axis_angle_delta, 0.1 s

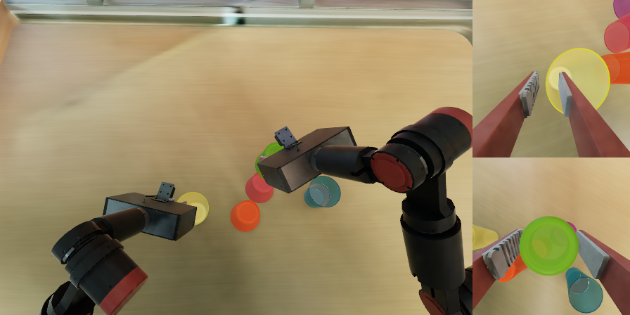R 486 -51 172, 39 23 -89, 50 -87 0, 57. L 397 169 85, 30 -21 -93, -25 -96 14, 23. Camera 297 60 682, 34 -5 -94, -2 -100 4

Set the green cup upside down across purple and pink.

right position: 0.0 0.0 -0.7; rotation: -0.49 0.54 -0.68 0.3; gripper: 1.7
left position: 0.1 0.0 -0.6; rotation: -0.13 0.49 0.86 0.1; gripper: 1.8
